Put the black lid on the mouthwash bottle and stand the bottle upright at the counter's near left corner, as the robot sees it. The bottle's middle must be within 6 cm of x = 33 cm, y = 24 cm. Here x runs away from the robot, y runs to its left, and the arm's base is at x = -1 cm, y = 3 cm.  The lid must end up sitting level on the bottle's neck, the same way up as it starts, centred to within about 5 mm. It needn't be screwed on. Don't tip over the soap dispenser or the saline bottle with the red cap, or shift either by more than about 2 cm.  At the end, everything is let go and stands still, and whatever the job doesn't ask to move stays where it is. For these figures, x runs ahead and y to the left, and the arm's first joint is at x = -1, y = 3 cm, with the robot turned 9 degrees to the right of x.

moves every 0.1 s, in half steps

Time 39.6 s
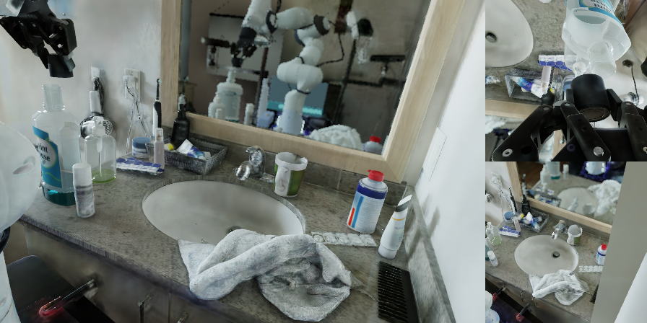C522 R409521412512587548402503519043e403467261

R451488505496496507490
R457488506496496507490
R459488505496496507490
R461488505496494505490
R461488505496494505490
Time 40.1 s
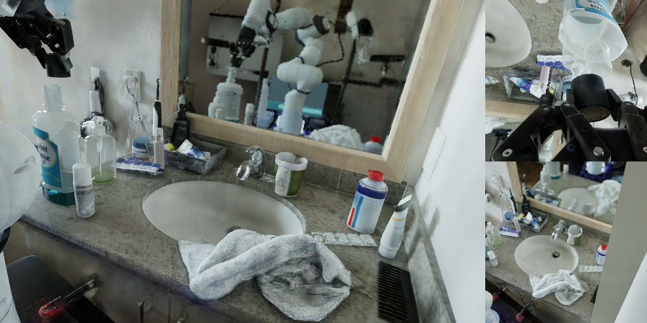C522 R407521412511587548402502520043e403467261

R461488505496494505490
R467490505494496505490
R479494507495496503490
R491498508
R500502508
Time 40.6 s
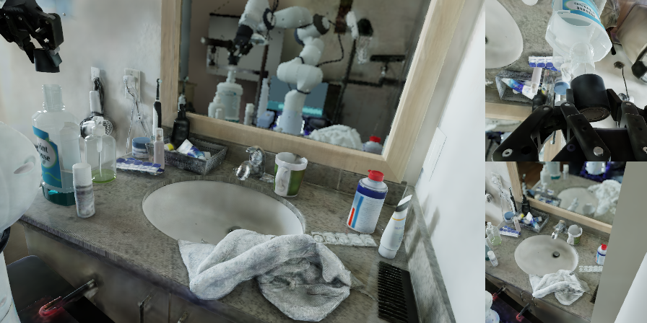C522 R402519412508588546402500518043e403467262

R505504506
R507502504
R508498502
R508496500
R506498500
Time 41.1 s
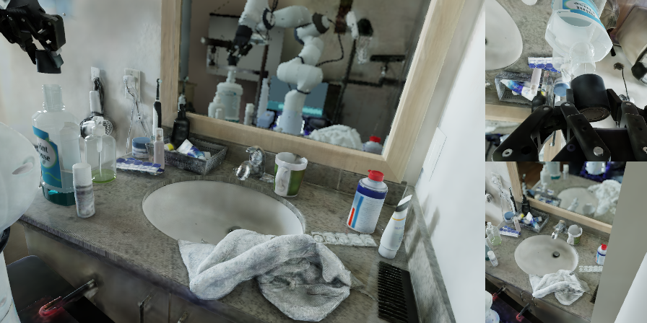C522 R402520413508589546402500517043e403466263

R502498499
hold
hold
hold
hold
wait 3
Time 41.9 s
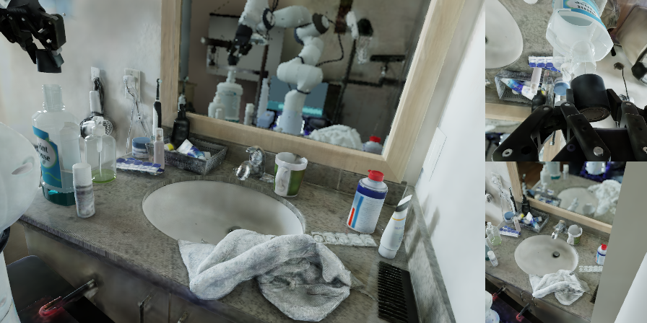C522 R402519413508588546401500517043e403466263

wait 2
R502502499
R502504499
R503516497
R503530497
R503542497
R502546501
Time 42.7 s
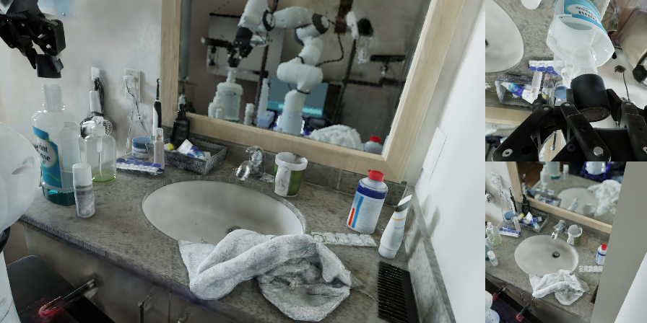C522 R403523412509589544402501517043e403466263

R503546505
R502544509
R500536508
R500536506
R498532508
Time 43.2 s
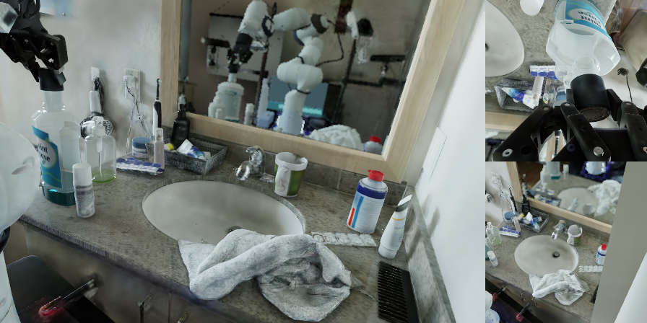C522 R403529411510589544402501518043e402466263

R495528509
R493528508
R493528508
R493530508
R491528508
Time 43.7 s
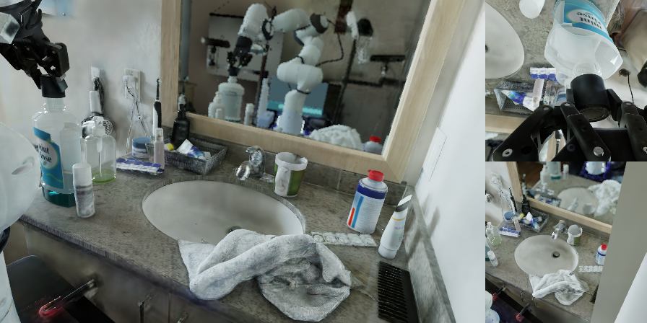C522 R404532411510589545402502518043e402466263

R491522508
R491514508
R490512507
R490510507
R490510507
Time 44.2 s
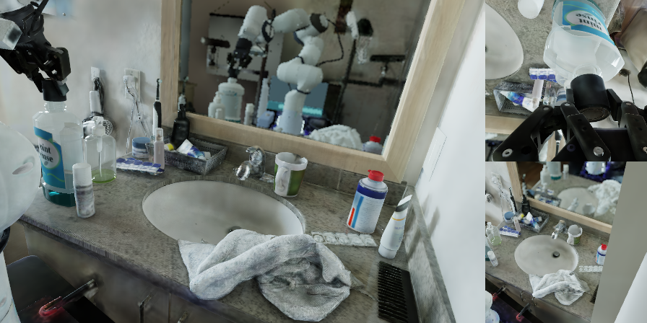C522 R404534412509588546402501518043e402466264

R490506505
R493506502
R496506499
R499506498
R501506496
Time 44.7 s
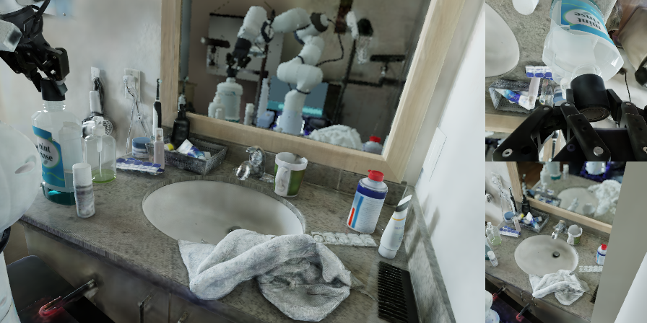C522 R403534413508588547401500517043e403465264

R501506496
R501506496
R499506496
R499506496
R501504498
R501504498
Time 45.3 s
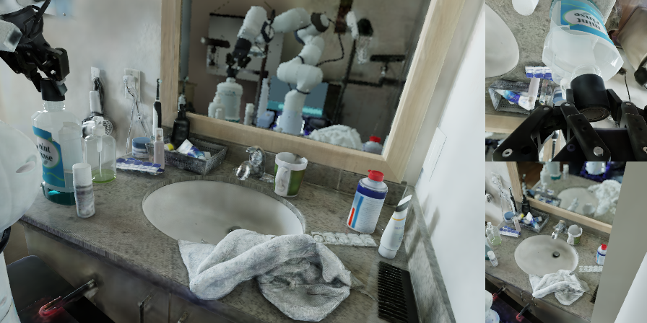C522 R403534413508588547401500517043e404465264

R501506498
R501504498500502500527
R501504498500502500527
R501504498500500500527
R500500500500500500521
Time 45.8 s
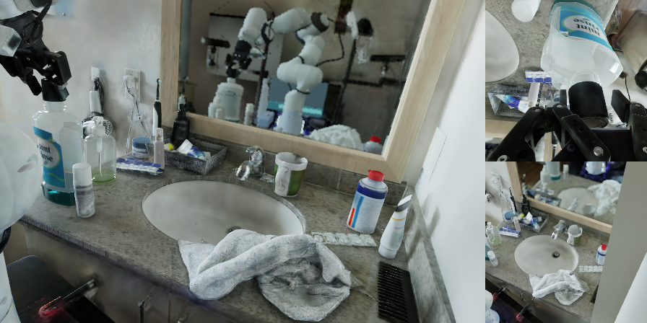C522 R402537412508589545401500517062e404464265

R503486505502500499512
R504480507
R504480507
R505482506
R505484504
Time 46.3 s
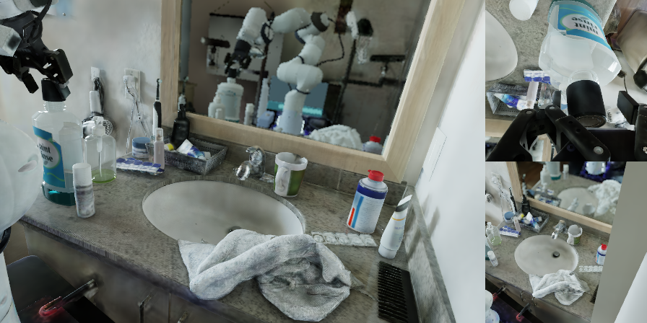C522 R402536412507589546401500517070e405464265

R508488502
R508492500
R506498500
R505500497
R500480485
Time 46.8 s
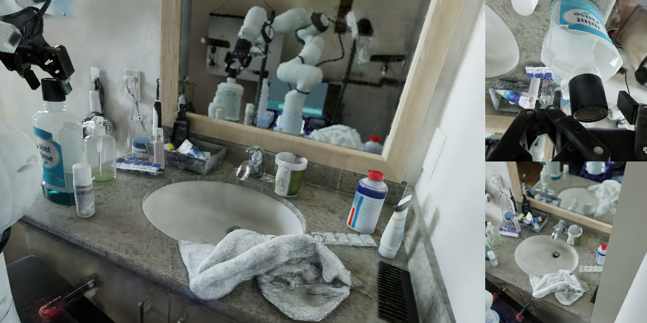C522 R403534413508588547401500517070e404465264

R497460474
R492424456
R488398442
R486400442
R483414443
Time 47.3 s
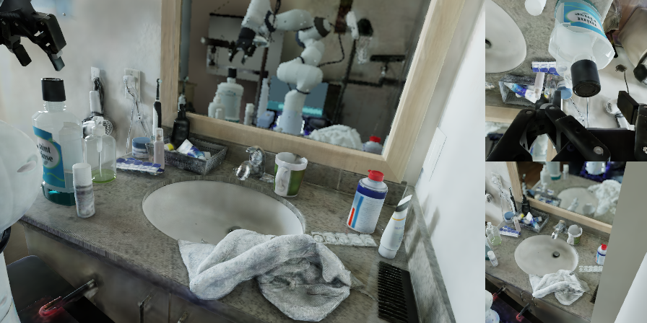C522 R403520407510588546402501518070e404470257

R485450458
R487480473
R488498484
R488508490
R488508492
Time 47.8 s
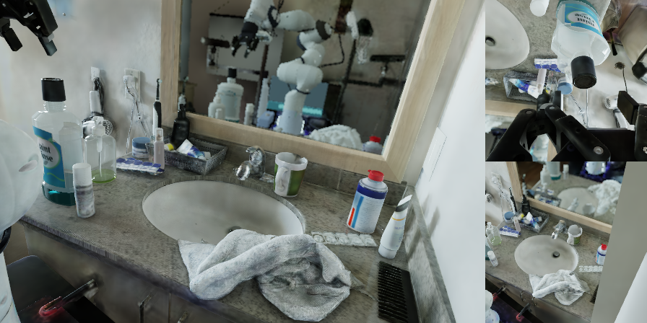C522 R402514404510588547402502518070e404474253

R488508492
R490506493
R491506495
R494504498
R498504501
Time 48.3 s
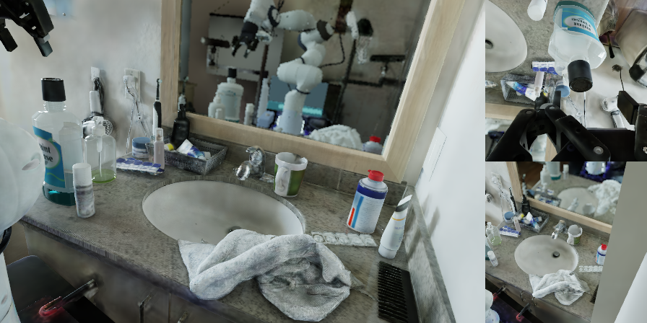C522 R401515402508588546401501517070e405474253

R501504502
R501504502
hold
hold
hold
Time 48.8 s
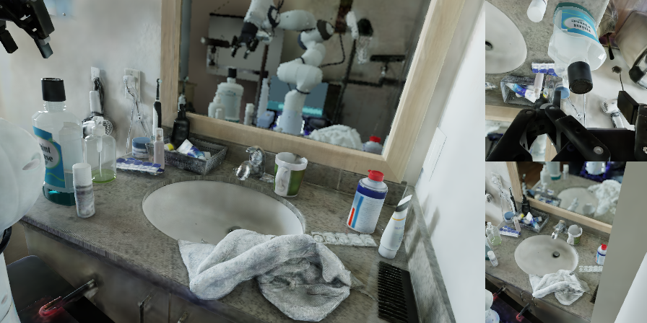C522 R401516402508589545401500517070e405473254

hold
hold
hold
hold
hold
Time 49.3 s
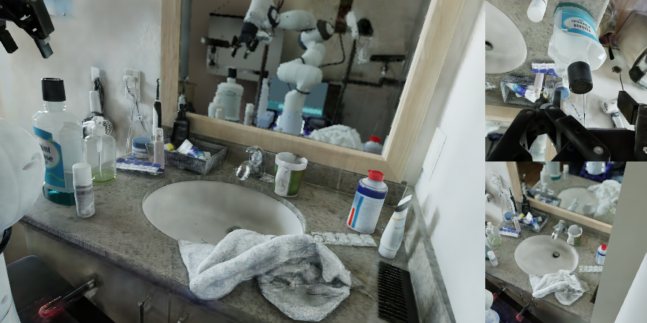C522 R401516402508589545401500517070e405473254

hold
hold
hold
hold
hold
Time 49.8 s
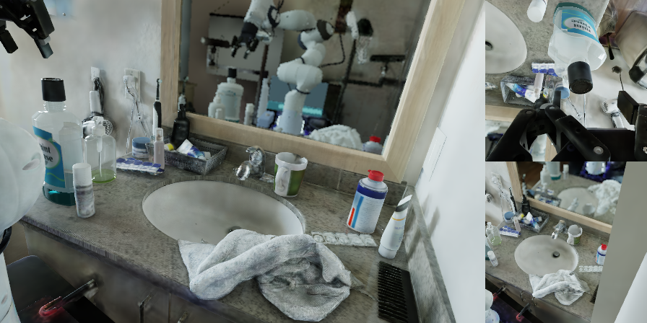C522 R401516402508589545401500517070e405473254

done
